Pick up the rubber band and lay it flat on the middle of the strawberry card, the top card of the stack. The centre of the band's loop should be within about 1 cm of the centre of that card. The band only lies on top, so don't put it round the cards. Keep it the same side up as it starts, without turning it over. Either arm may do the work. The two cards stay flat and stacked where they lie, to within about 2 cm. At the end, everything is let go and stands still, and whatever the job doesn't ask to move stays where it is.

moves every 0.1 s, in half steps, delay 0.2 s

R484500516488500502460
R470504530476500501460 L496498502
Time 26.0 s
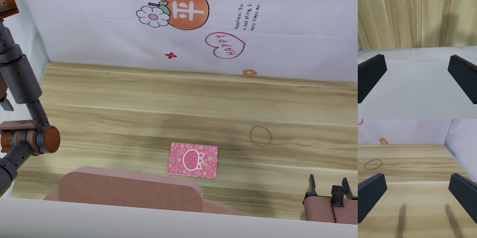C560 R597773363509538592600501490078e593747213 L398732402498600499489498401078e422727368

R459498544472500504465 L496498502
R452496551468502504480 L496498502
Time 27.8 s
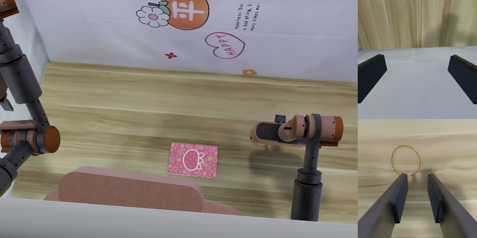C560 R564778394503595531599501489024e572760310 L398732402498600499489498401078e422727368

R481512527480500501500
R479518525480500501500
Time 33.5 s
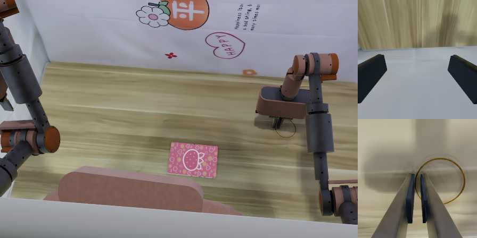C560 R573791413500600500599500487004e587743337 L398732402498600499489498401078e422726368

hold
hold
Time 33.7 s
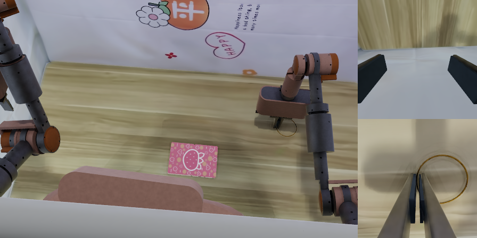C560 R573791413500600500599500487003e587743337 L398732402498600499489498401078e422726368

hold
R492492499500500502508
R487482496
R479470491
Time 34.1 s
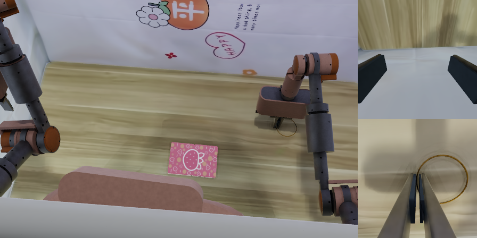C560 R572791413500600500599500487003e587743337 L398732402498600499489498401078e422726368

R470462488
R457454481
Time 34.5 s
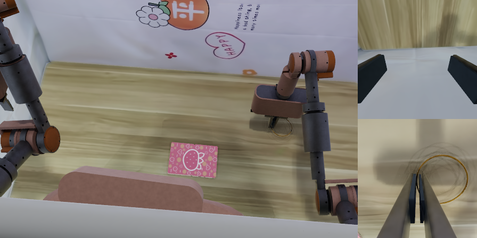C560 R565784410499600500599501487003e584742338 L398732402498600499489498401078e422726368

R449456480
R457464483e491492509
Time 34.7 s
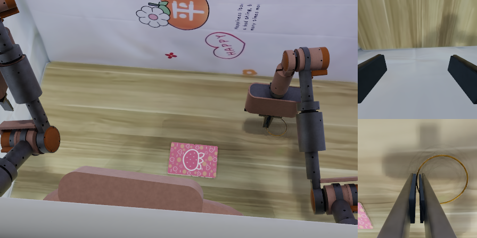C560 R560779408499600500599501487003e581742338 L398732402498600499489498401078e422726368

R466472486e497492508
R483486492
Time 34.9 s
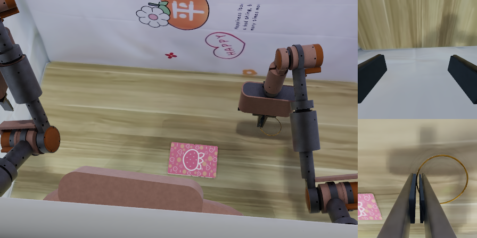C560 R555775406499600500599501487003e579741339 L398732402498600499489498401078e422726368

R496496499
hold
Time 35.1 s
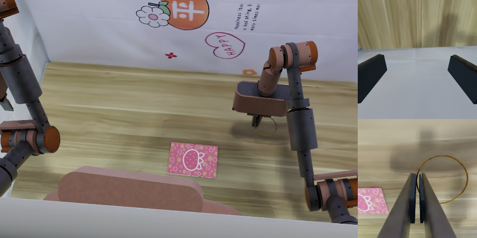C560 R553773405499600500599501488003e579741339 L398732402498600499489498401078e422726368

hold
hold
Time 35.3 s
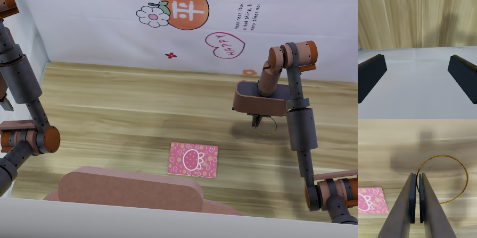C560 R553773405499600500599501488003e579740339 L398732402498600499489498401078e422726368

hold
R483500492
R464502485
R445504479
R436504476
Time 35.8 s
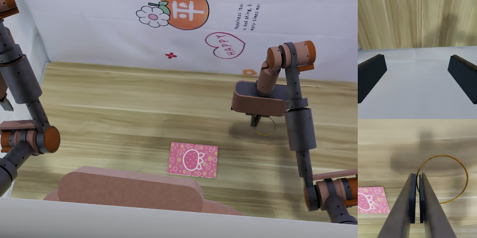C560 R550773404499600500599501487003e577741339 L398732402498600499489498401078e422726368

R456502484
R453504482e492500499
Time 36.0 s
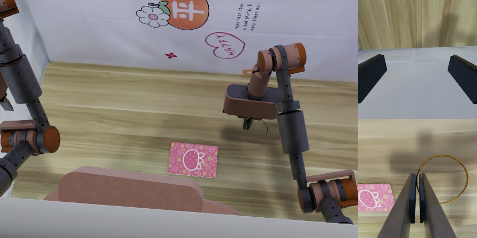C560 R543773402499600500599501487003e573741338 L398732402498600499489499401078e422726368

R441506477e486500498
R445506479
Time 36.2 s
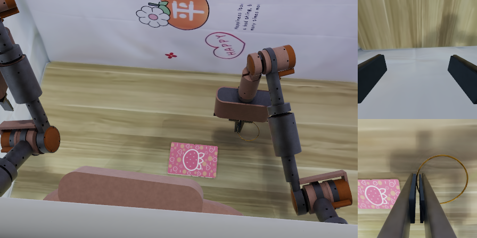C560 R539774400499600500599501486003e571742338 L398732402498600499489499401078e422726368

R441508477
R434510476
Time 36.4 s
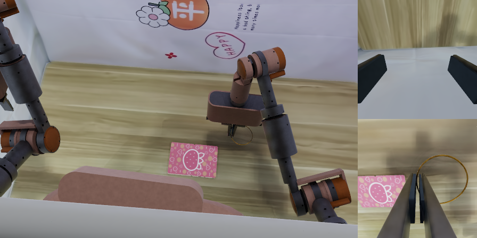C560 R533774397499600500599501487003e569742337 L398732402498600499489499401078e422726368

R441510477e484498500
R443512477e488496502
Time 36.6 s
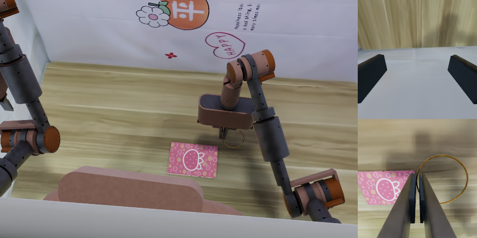C560 R526775395499600500599501487003e566742336 L398732402498600499489499401078e422726368

R438516476
R447514479
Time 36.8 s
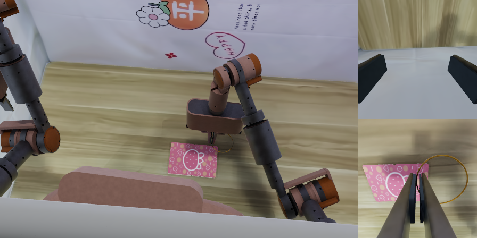C560 R521777392499600500599501487003e564742336 L398732402498600499489499401078e422726368

R445520479
R441528477e484498498
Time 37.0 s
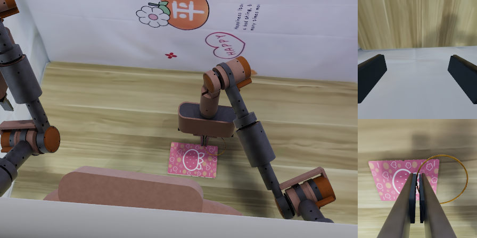C560 R514778390499600500599501488003e561742335 L398732402498600499489499401078e422726368

R453524482e497494506
R468528486
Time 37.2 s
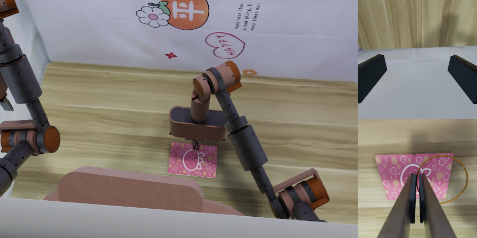C560 R508781388499600500599501486003e559742334 L398732402498600499489499401078e422726368

R472536489
R481530492
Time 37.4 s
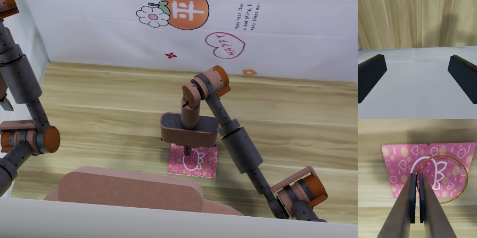C560 R505783387499600500599501487003e558742334 L398732402498600499489499401078e422726368

R493522495e515498508
R498514498e522494517
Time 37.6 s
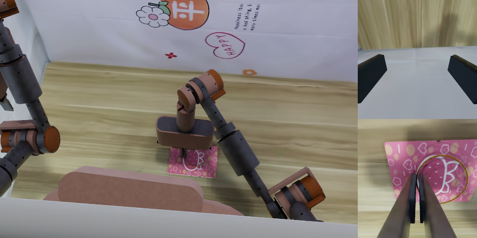C560 R503787386499600500599501488003e558743333 L398732402498600499489499401078e422726368

R502508500
R502504502500500498540
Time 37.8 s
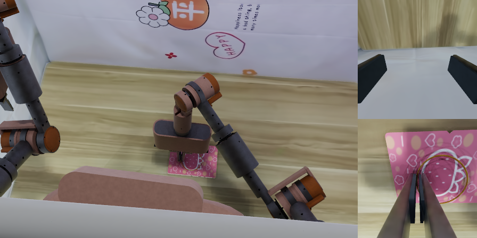C560 R502788385499600500599501488003e559743334 L398732402498600499489499401078e422726368

R500502500500500500540
R500494500500500500540e514490514
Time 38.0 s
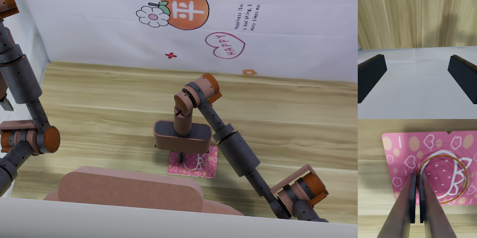C560 R502789385499600499599500488022e560742334 L398732402498600499489499401078e422726368

R500484500500500500535e517486520
R504462503502498500520
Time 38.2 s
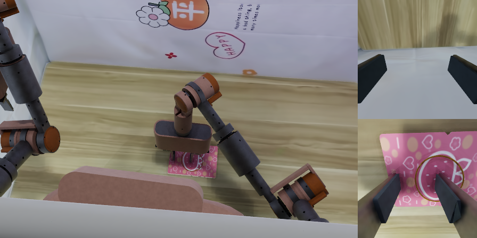C560 R502789385499600499599501487058e561742336 L398732402498600499489499401078e422726368

R504446501
R512428498
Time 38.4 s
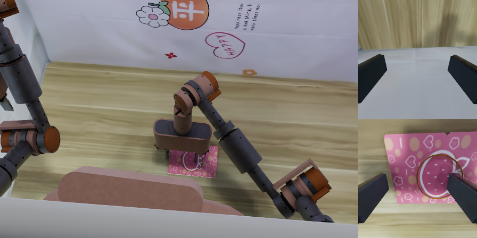C560 R502785385499600500599501488078e562740338 L398732402498600499489499401078e422726368

R522418497
R526434499
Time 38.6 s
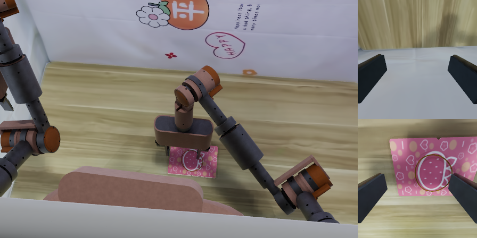C560 R503778385499600500599500488078e562738340 L398732402498600499489499401078e422726368

R526454501
R516478500e516488514
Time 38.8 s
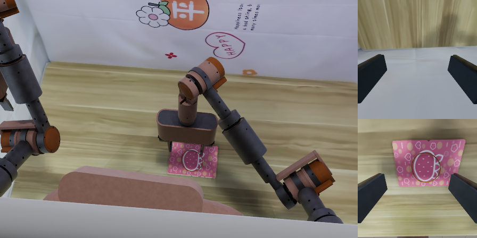C560 R506770385499600500599501489078e563736341 L398732402498600499489499401078e422726368

R504494501e511492509
hold
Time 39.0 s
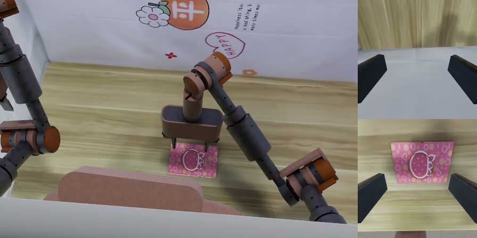C560 R508768384499600500599501488078e565735343 L398732402498600499489499401078e422726368

hold
hold
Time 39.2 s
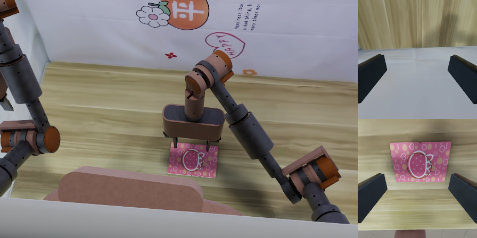C560 R508768384499600500599501488078e566735343 L398732402498600499489499401078e422726368

hold
hold
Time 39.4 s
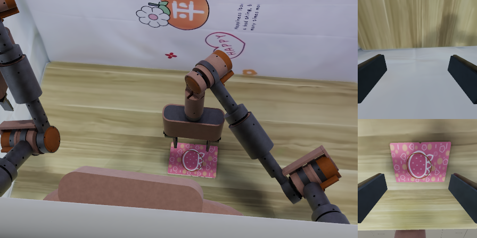C560 R508768384499600500599501488078e566735343 L398732402498600499489499401078e422726368

hold
hold
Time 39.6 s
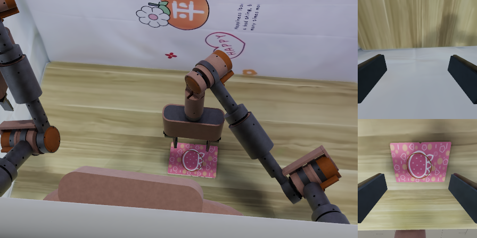C560 R508768384499600500599501488078e566735343 L398732402498600499489499401078e422726368

hold
hold
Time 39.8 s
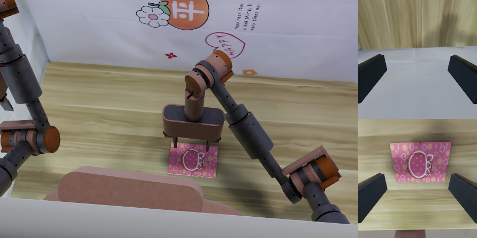C560 R508768384499600500599501488078e566735343 L398732402498600499489499401078e422726368

hold
hold
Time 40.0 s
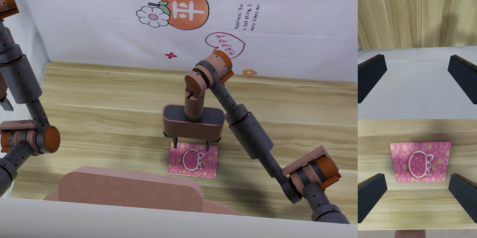C560 R508768384499600500599501488078e566735343 L398732402498600499489499401078e422726368

hold
hold
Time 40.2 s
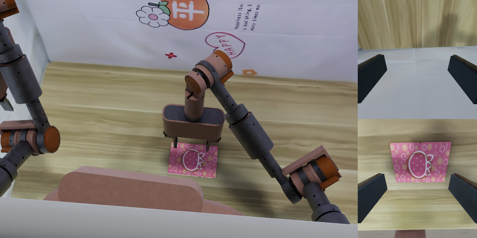C560 R508768384499600500599501488078e566735343 L398732402498600499489499401078e422726368

done
